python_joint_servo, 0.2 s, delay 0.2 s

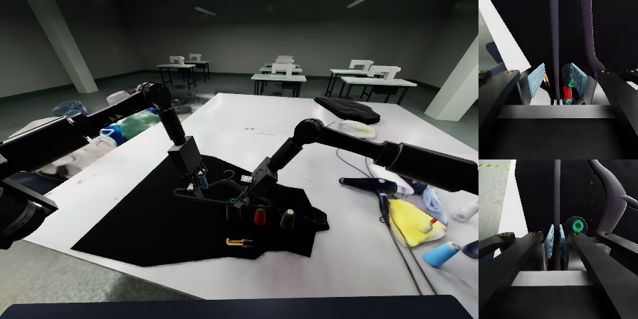R joints 4 65 -77 108 66 -30, 497 -5 181, 8 50 -87, 98 -17 -1, 9. L joints -14 74 -54 71 -95 62, 527 130 216, -5 -20 -98, 97 -22 0, 43. Torso joints 162. Base. Camera 104 -2 667, 81 -1 -59, -2 -100 0
right.servo_j([0.073, 1.140, -1.349, 1.891, 1.156, -0.524])
right.gripper.move(0.009)
left.servo_j([-0.242, 1.300, -0.945, 1.234, -1.665, 1.081])
left.gripper.move(0.043)
torso.move(0.162)
base.move(0.000, 0.000, 0.000)

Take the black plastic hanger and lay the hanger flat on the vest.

right.gripper.move(0.000)
left.servo_j([-0.172, 1.286, -1.000, 1.275, -1.601, 1.060])
left.gripper.move(0.035)
